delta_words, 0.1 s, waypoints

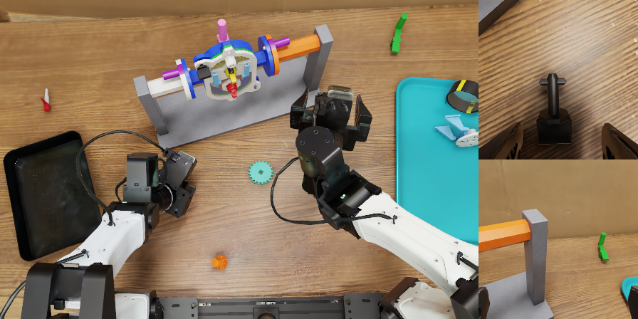R 159 680 358, 22 20 95, 97 -8 -21, 93. L -154 883 244, 26 85 47, 88 -1 -47, 54. Camera 908, -2 94 33, 100 2 0

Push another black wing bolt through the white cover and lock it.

R right 0 tipaway 0 open 1 L left 3 down 7 away 4 ccw 1 open 1
